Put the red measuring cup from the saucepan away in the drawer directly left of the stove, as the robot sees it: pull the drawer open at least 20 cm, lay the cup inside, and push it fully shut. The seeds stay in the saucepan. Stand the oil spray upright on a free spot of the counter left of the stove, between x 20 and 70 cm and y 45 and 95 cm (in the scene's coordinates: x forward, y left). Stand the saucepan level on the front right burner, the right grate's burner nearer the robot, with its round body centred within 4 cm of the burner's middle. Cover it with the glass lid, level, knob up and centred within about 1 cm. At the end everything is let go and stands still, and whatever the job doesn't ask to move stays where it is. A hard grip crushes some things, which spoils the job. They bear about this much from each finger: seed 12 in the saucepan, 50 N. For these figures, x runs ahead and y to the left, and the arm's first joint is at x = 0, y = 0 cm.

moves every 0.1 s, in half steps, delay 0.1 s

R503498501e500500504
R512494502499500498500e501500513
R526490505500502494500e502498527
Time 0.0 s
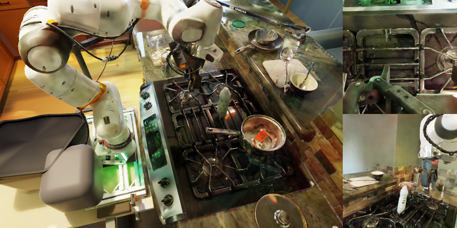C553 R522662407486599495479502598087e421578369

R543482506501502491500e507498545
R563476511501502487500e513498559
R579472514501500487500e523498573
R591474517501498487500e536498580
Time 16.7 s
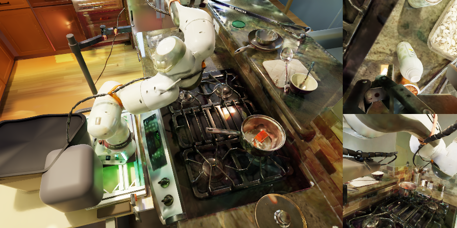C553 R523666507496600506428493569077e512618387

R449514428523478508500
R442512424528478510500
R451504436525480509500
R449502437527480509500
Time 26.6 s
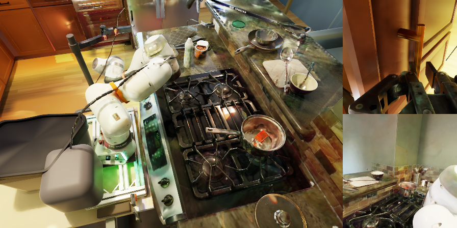C553 R440761508550580533420557482020e495647433

R449514486494500517500
R449514486494500517500
R452514487494500517500
R459514488495500515500
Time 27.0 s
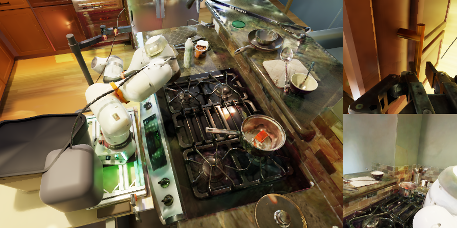C553 R437761507547582532418554481020e495647433

R464514491495500515500
R468514491496500512500
R471514492496500512500
R473514491496500510500
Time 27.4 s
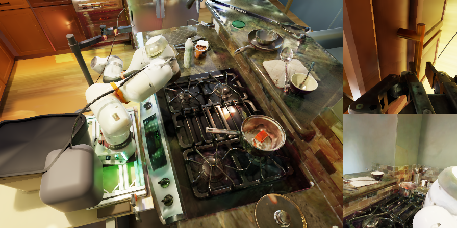C553 R435761507546583532417553481020e496648433

R473514491496500510500
R475514493496500510500
R480514493497500508500
R487512494
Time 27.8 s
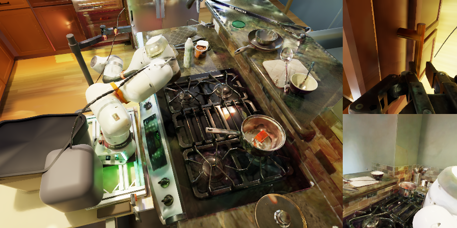C553 R433761506543585532416550480020e496648433

R493512494
R498510494
R500510496
R500510496
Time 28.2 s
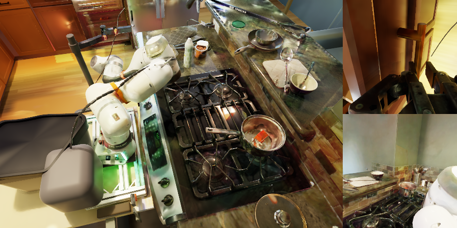C553 R431761506541585532415548480020e496648433

R503510497
R503510497
R502510495
R503510497
R503510497
R503510497
R503510497
R487468510504508509500
R472426522508514520500
R466400539516522530493
R471386552522528534493
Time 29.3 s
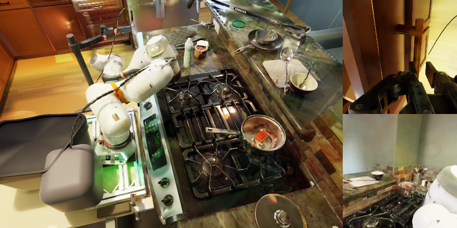C553 R428758507536588531411543484019e497647432

R487394555524532533490
R499408552523536532495
R510424548521540530492
R515434543516544530495
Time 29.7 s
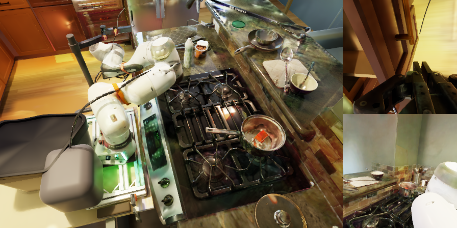C553 R422743516524590537403525501007e501646428

R526446539513548527494
R534454536510550524500
R544464530506552519500e509492490
R553470524502554516500e503486492
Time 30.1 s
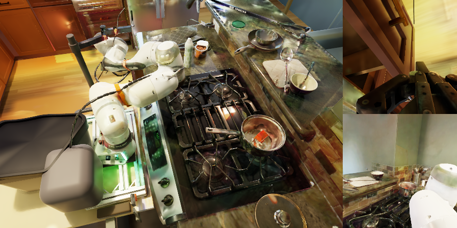C553 R424735522517591538404506528000e504649424

R562476520500558511500
R569478516499558507500
R575482511496560501500
R581486504495560498500
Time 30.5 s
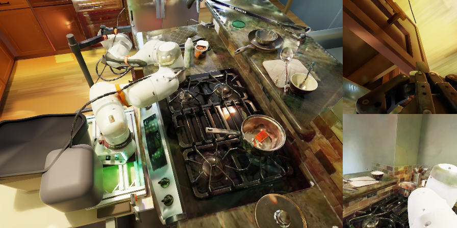C553 R429734525517593533413498550000e505649424

R565488500495544493500
R562488499495540493500e493474503
R559488496495538493500e491474506
R561488497496538491500
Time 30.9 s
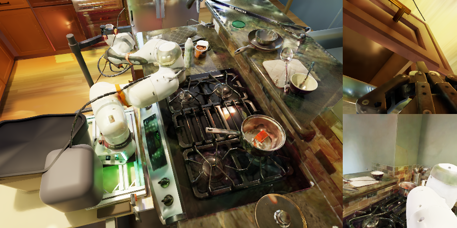C553 R435734525520594527427496568000e505648423

R555486497497530486500
R552484496497526486500
R551484497497524486500
R551482497497524486500
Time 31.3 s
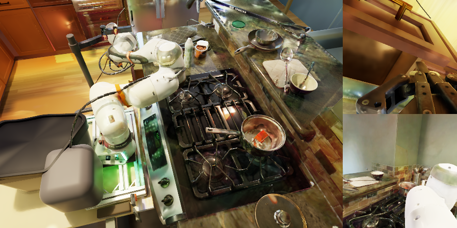C553 R439734525521595523438495578000e505648423

R551482497496524484500
R551480497496524484500
R548480496496522484500
R540478497498516484500
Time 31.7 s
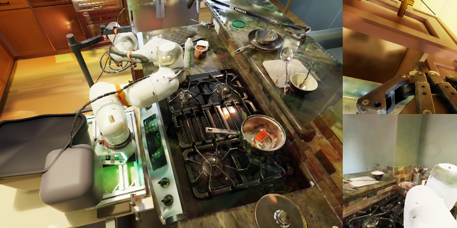C553 R443735525523595520445496584000e505648424

R533478497498512484500
R529478497498508484500
R529478497498506484500
R529478497498506484500
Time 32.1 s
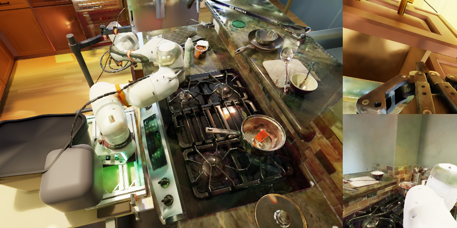C553 R443735525524595519448496585000e505648424

R532478498498506484500
R528480500499504486500
R520484501498502490500
R513490499500502494500
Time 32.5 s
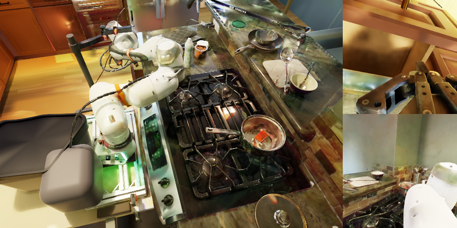C553 R446733525528594518449499586000e504647424

R508496499
R504500499
R501506497
R499508496
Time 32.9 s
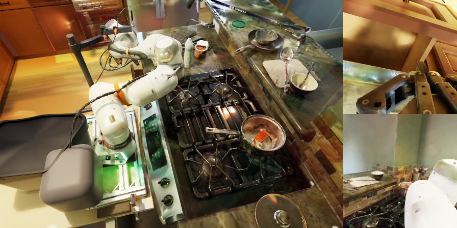C553 R447731526531593518450500587000e503645425

R499508496
R499508496
R499506496
R497504499
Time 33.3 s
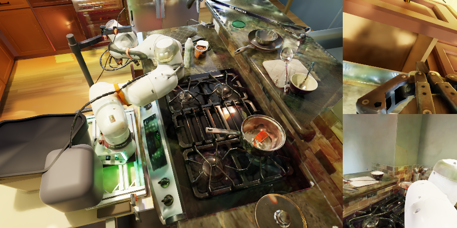C553 R447732525531593517450501587000e503645425

R496502500
R496502500
R496502500
R496532495499500507500
R496560491499502513500
R493584488499504518500
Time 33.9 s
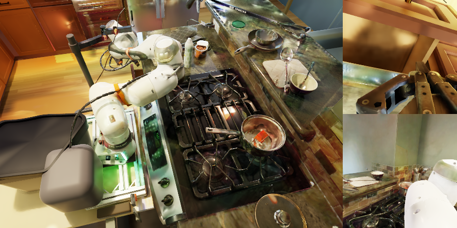C553 R448734524531594516450501587000e504646424

R488594487500506522500
R475568493500504522500e510534494
R461540499501502519500e502520499
R451514502502500516500
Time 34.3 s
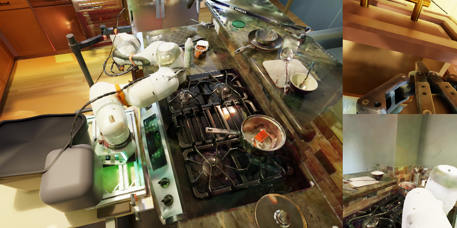C553 R446745521524596514453499588000e505650424

R446500500501500514500
R429498494499500518500
R407498488494500524500e485500517
R383498482492498529500e483504522
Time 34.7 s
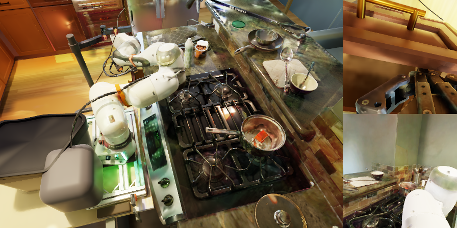C553 R442747520519597513454497589000e505651424

R376498481493498531500
R384498484493498526500
R413498492496498521500
R424498494497498519500e485500517
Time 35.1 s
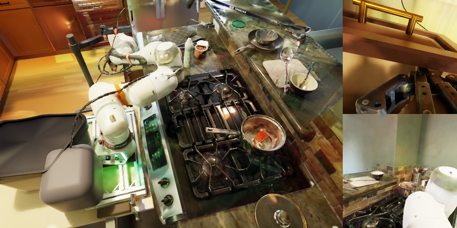C553 R429747517508599509454496589000e503651426

R434498496497500519500e488498513
R439498499499500518500
R446498500500498515500
R451498500499498513500
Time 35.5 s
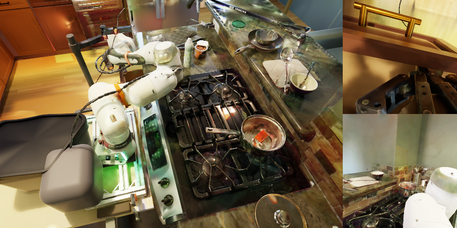C553 R422746516500600507455494589000e502651427

R453498501498498512500e486490514
R452498500498498512500e484488515
R453500501500498511500
R456498503499498509500
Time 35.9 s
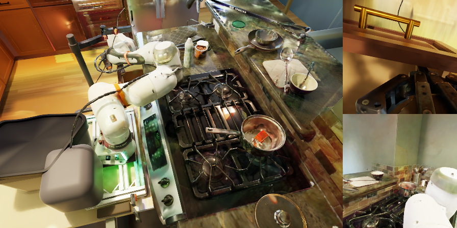C553 R418746515496600505456494589000e501651428

R465498503500498506500
R472498505
R477498507
R479498506
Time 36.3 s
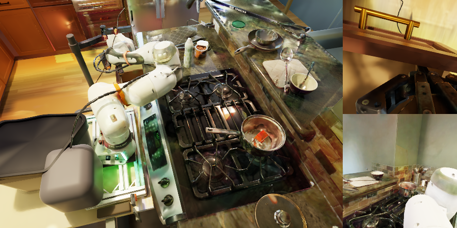C553 R416747514494600504456494589000e501651428

R479498506
R481498507
R487498505
R493496505
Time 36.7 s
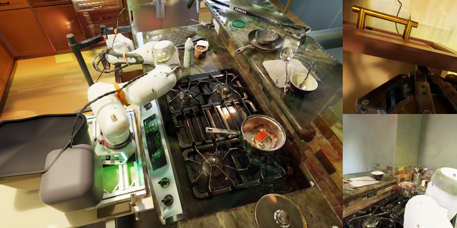C553 R414747515493600505455493589000e500651429

hold
R504498500
R506500500
R508500499
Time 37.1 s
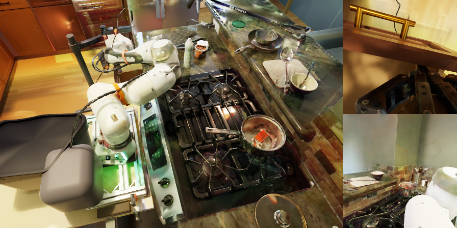C553 R413746515493600505455492589000e499650430

R507502497
R507502497
R507502497
R507502497
R506500500
R506500500
R506500500
R506500500
R504500499
hold
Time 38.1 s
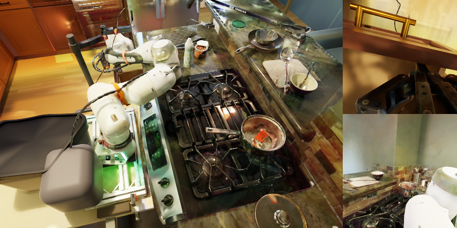C553 R413746515493600505455492589000e500650429

hold
hold
R509492490514500509500
R519484482527500519500
R530478473537504528500
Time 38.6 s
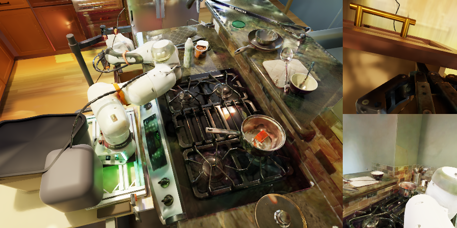C553 R414746516490599509455487589000e503650425

R539476463543506532500
R548456447546508533500e593498351
R549438435545508532500e583492335
R559414422536506520500
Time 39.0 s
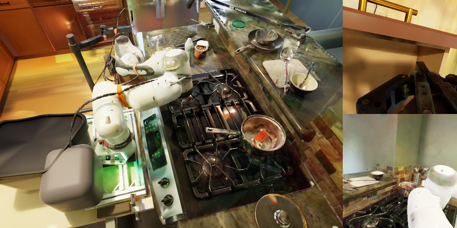C553 R422742510476592530462462585000e514650407

R572398415529506508500
R580384414520504492500
R585376416514500481500
R589378417507498475500
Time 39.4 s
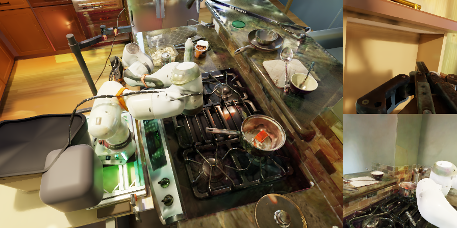C553 R434729498474587541468452582000e521644383

R597388414498496473500
R609400411491496471514
R616406413489494472500
R610420424488494477512
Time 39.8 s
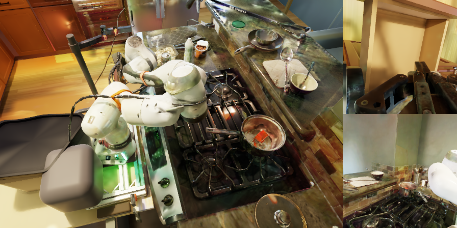C553 R448714485483591537463459583013e518630363

R599430435488494481500
R588438445489494483500
R566448465493494488500
R565448470494494490511
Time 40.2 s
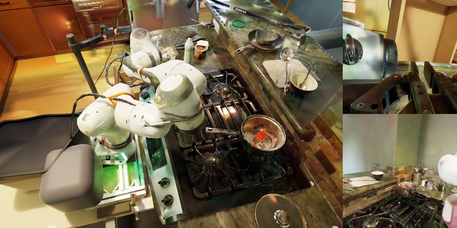C553 R459707476489595530461468586015e513624349

R569446468492494490511
R579440462490494491508
R573442473493496492500
R578440473493496494511
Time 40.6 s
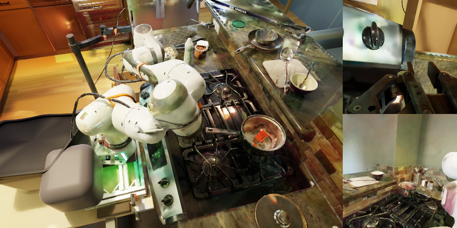C553 R469703468493597522459477588027e509622341

R581440472491494495511
R590436466491494495507
R578440475494494496500
R579440471495496498510
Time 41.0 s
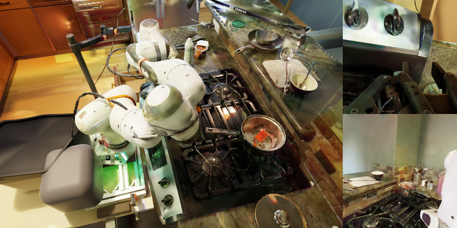C553 R477700463495599515458484589038e507622337

R583442465494494496511
R591438459492494497510
R577444467497494497500
R580444464497496497510
